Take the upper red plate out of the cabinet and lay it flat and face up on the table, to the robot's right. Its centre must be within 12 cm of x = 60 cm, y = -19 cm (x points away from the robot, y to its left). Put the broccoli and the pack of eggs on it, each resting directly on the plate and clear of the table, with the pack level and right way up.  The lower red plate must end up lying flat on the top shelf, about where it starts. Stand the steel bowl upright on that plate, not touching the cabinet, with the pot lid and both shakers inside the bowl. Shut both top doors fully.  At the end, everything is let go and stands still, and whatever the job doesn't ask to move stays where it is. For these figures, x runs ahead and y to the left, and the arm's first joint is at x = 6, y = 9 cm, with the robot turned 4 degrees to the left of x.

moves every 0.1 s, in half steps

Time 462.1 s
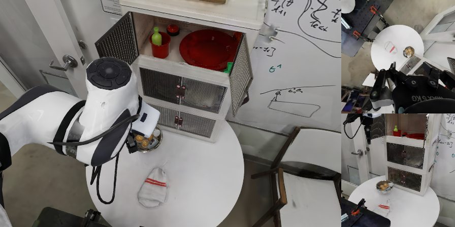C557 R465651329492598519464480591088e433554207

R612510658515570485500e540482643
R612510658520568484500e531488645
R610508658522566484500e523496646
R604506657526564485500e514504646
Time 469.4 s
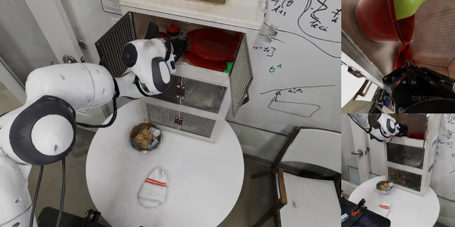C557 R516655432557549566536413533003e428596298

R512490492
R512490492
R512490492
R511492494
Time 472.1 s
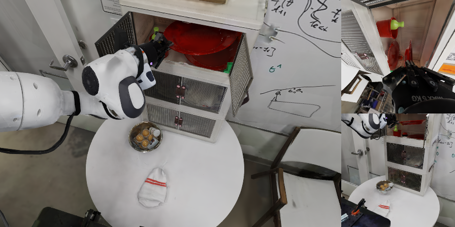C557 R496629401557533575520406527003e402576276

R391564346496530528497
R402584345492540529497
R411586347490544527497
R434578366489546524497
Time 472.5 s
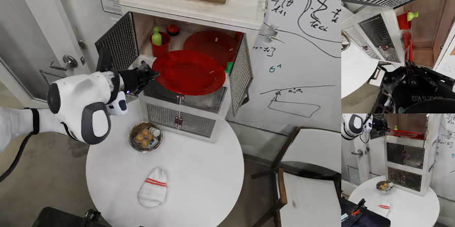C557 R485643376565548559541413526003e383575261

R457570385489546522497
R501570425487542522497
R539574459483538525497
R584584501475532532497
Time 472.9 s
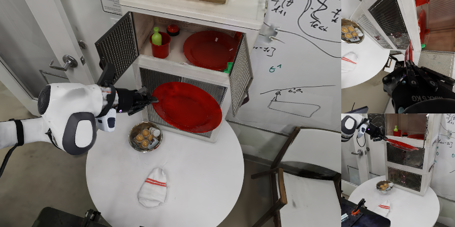C557 R486656359569562538557421525003e375581256

R615594538471526539497
R631600566471518543497
R636600582472512547497
R634594571478502545497
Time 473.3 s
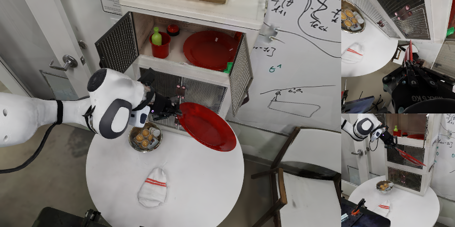C557 R506672358563576518571435527003e389580273

R625586557483492541497
R617584528491478533497
R607584504496470528497
R601582484504462521497
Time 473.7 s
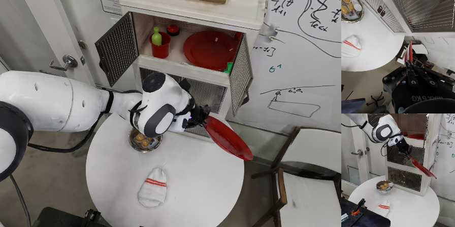C557 R532689355549587511579451538003e421578285

R562550499509468516497
R554542497512468513497
R525518516512472509497
R531530509514470511497
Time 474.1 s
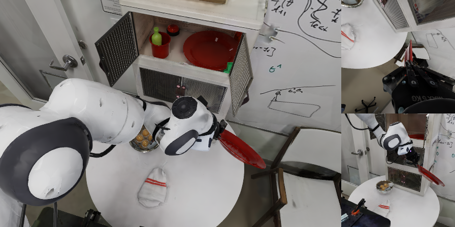C557 R545699347543589518575454547003e443577283

R529522510512474509497
R546534495512472509497
R545524499511476506497
R557536490511472508497
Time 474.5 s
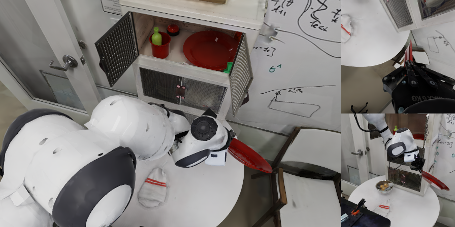C557 R554706340537589525571455555003e460577275

R547526500511476506497
R565542493513472507497
R552536505511478504497
R577556492511472506497
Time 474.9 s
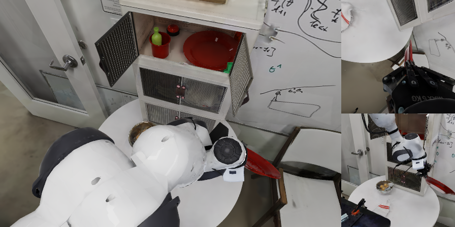C557 R562710333532590530566456561003e474579266

R598574480513466507497
R612590470514460509497
R625600459516458510497
R603604466523456509497
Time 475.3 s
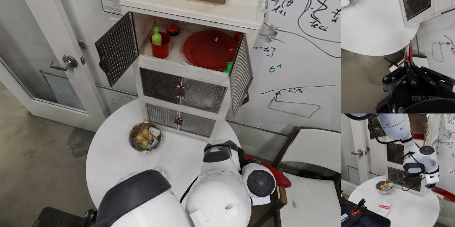C557 R576722320523590536555457572003e492589251

R575606483527454506497
R522612505534452503497
R482614517539450500497
R441618527545448499497
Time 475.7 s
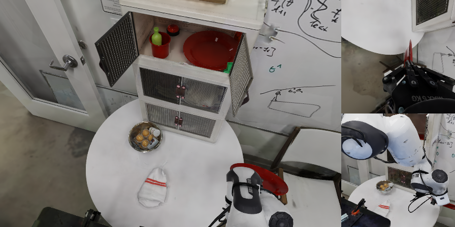C557 R579742310509586551534449579003e506610228

R416616529549448498497
R404614527552448497497
R401610524552450495497
R403608523554452495497
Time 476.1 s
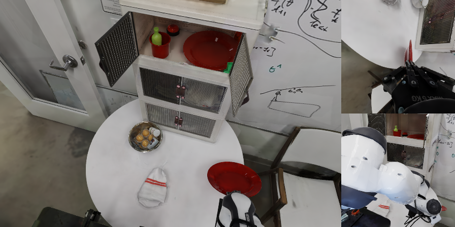C557 R563761308494576565513436576003e509631211

R406606521554452495497
R408606520554452495497
R408608518552452495497e461658500
R448570522540470496497e474610519
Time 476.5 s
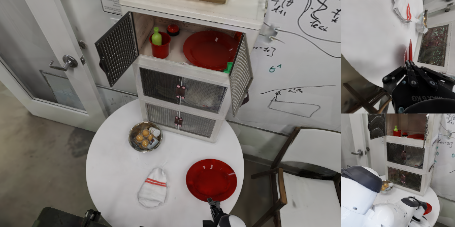C557 R542782305474558577491419558003e503655201

R484536525525484497497
R512502531514494501497
R518482530508496502497
R518474530507498504497
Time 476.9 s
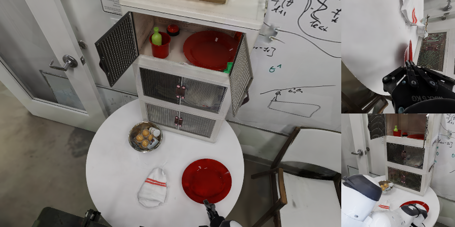C557 R540787305472554579486416552003e501662202

R514474530507498506497
R510482522505500505497
R505492513
R499500506
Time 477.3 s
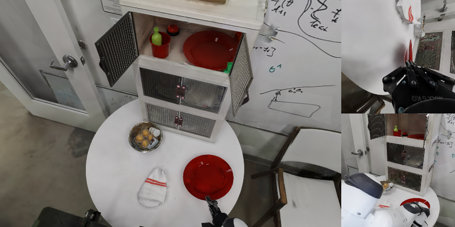C557 R542784309471551581486414550003e502662204

R498502502
R498502500
hold
hold
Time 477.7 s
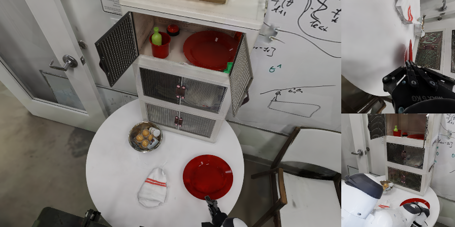C557 R541784309471551581488414550003e502663204

hold
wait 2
R500522498
R498546498
R499564496
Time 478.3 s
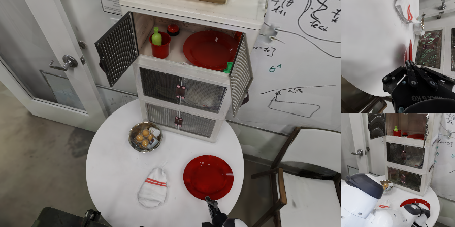C557 R542786309471550582490413549003e502663206

R499576496
R503572496499496496497
R507564495499494496497
R512554492499494494514
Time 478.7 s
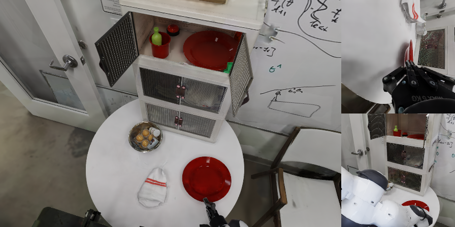C557 R541794309471547583493412547004e503665217

R513552486497494493510
R511546486496494491510
R509540488495494493500
R515520466495494493500
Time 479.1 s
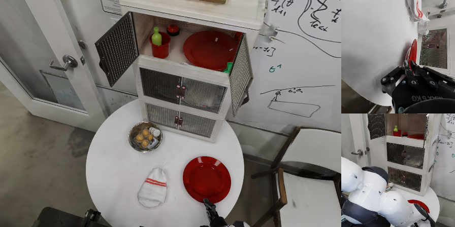C557 R542799308471547584492412547014e503667227

R521506441493494492500
R525484440489492492500
R526466446484492490500
R516438501468486489500
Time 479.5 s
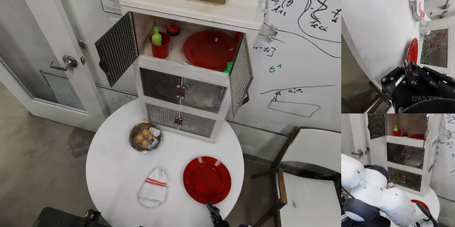C557 R546797303472550582489413549014e504663229

R500418551452480486500
R488406587438476485500
R477396608430472483500
R464390605427472477527e475304679
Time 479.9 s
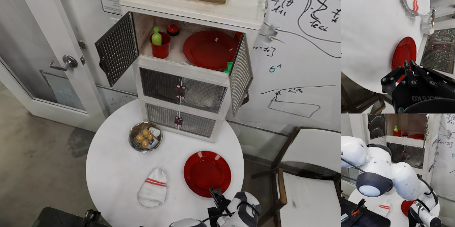C557 R548786318469564570481423561014e508648240

R461392588428474471527e447312677
R451388576433476459524
R444384570439476450515
R441376567444476445505
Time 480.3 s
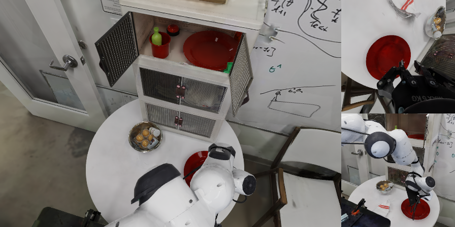C557 R541771340472585544462448576041e499626267

R441370567449478442500
R453354560459480442500
R466342556467484442500
R483326543477488444500
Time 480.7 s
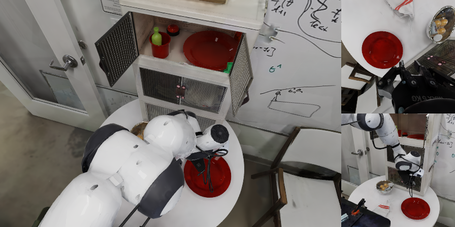C557 R530750359495597522441479578040e475606287

R497314534485492446500
R506304528492494449500
R509298524498494451500e386382480
R507296526502494451500e392390469
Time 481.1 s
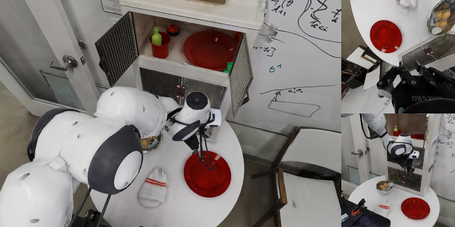C557 R530723370518597518434498575040e456592290

R503296527504494454500
R500298531505494454500
R497298534505494456500
R496300538509496457500
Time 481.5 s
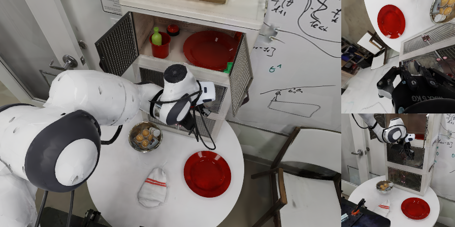C557 R531694378539590520433512573040e441581287

R498304538513498460500
R503308535518504465500
R507312534521506470500
R513312533524510474500e459460461
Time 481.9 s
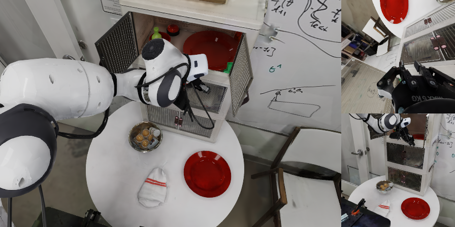C557 R531669386553581526437518575040e430576284

R517312538528512475500e469466465
R520312541529514478500
R520314543531516478500
R520368543518512473500
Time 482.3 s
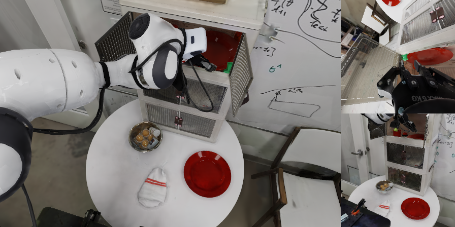C557 R533640393565569533445512583040e424573281

R522418543505508466500
R527498545485504454500
R534556550469500442500
R540592555460498437500
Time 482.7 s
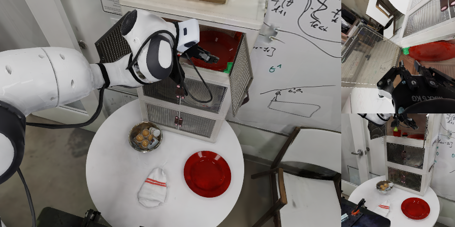C557 R535637396574561529449522583040e420578285

R541604560457496432500
R534566552470496447500
R526524542482496461500
R518488530493496476500
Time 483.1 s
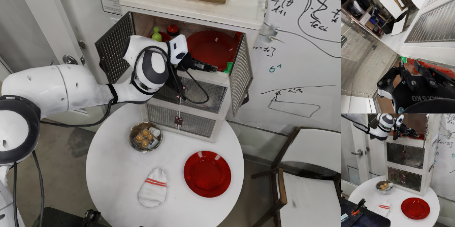C557 R538655401587545519458549577040e414600299

R516466522497496487500
R511462515500496492500
R510466512499496494500
R506478509
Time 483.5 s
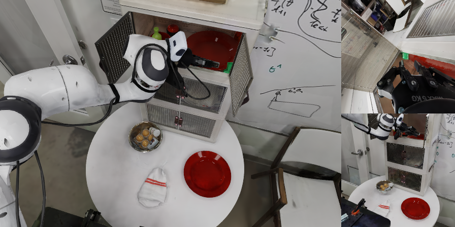C557 R540651403589541520460550576040e413603300

R503492507
R499502504
R498504502
R498506502
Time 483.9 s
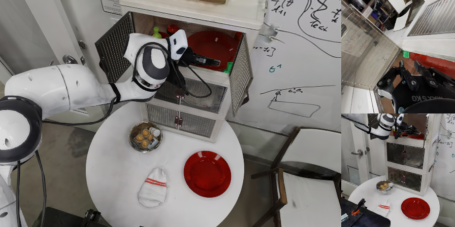C557 R541650404589540520460551576040e414602300

R498506502
R498506502
R498504502
hold
hold
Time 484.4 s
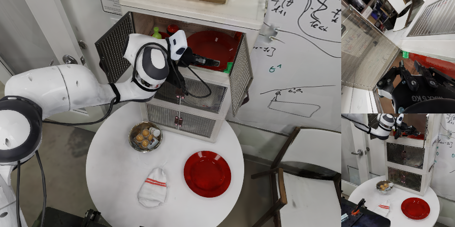C557 R540650404589540520460552576040e414603300

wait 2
R519508506501502504500
R538516512501506506500
R556524518502508509500
R565524520502512509500
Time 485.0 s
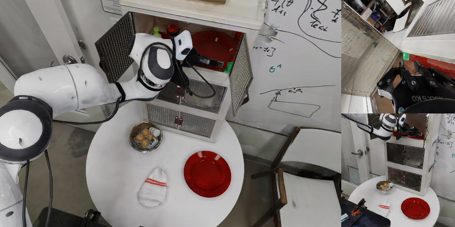C557 R545653405589542519460550576040e420604301

R567524522500512508500
R562526525501512506500
R550528523499508504500
R539528520500506502500
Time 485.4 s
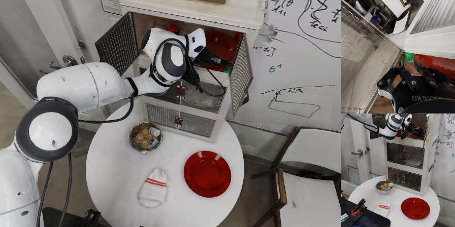C557 R555654407588546516461548579040e430606303

R529530516
R523528515
R522528513
R524528513
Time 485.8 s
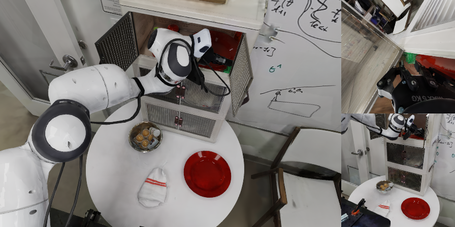C557 R559656408588546515461548579040e435609304

R516526510
R509524506
R506522501
R504522499
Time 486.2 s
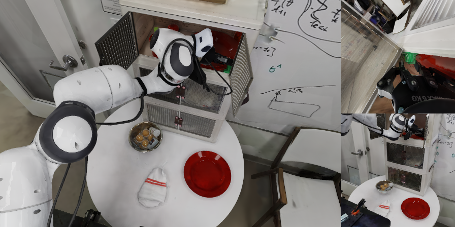C557 R560656409588545516461548579040e437611304

R502522498498504500460
R502522498498504500460
R502518498498502500463
R500512500498502500473
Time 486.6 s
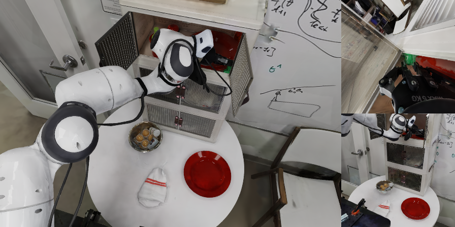C557 R561657409588546515462548579028e438612304

R498512500498502500473
R498512500498500500473
R498512498
R498512498
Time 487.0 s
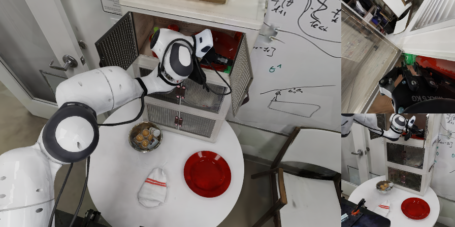C557 R561657410588545514463549579028e437613304

R498510498
R498510498
R498510498
R498510498
R498510498
R498510498
R498510498
R498510498
R498510498
R498510498
R498510498
R498510498
R498510498
R498510498
R498510498
R498496502501498494490
R497480505503496484490
R496466509505494477490
R494452511508492471490
R489438512510490469490
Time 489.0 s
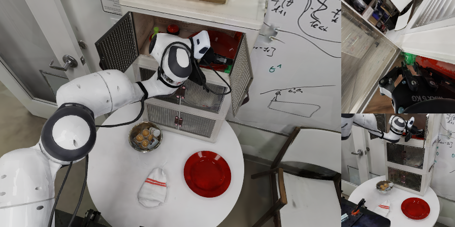C557 R561656411591537516465552578028e435617305

R487428512513488468490
R474422519522476474490
R460424524527466479490
R441428527535452491490
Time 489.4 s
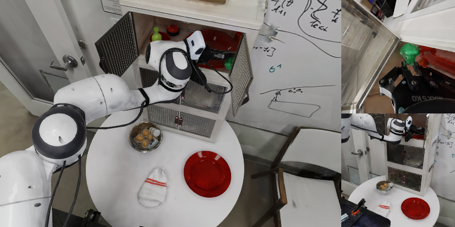C557 R558649417592524531461549578028e431620306

R430434524537444500490
R416440493534458515490
R408442462527476528490
R392444428520498543490
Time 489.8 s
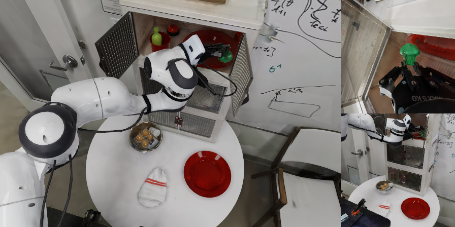C557 R550643419583520552444536575027e425616305

R374446408513510556490
R361458393508516567490
R355476382505520575490
R369518383497518573490
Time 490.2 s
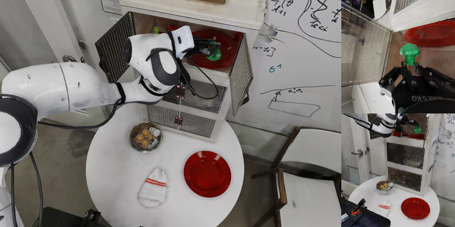C557 R537633409582535545447516583028e415595296

R386558388492514568490
R425618401486510558490
R457656413482508549490e549428449
R483682423481508543490e561464480
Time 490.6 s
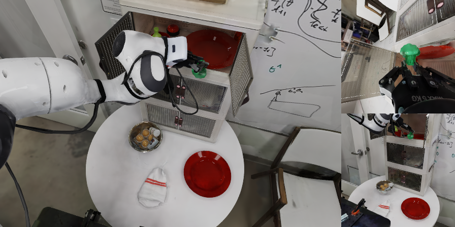C557 R528644397575555536452508587028e414581287

R500688433480510537490
R506682440481510533490
R508676444481512531490
R509672449482512529490
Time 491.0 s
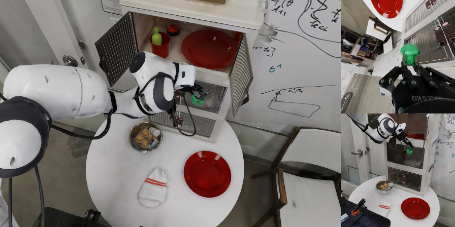C557 R531675387567570524457511590028e423584290

R511672455480512527490
R516670461481510525490
R522668464483510525490
R527664461484506525490e595562526
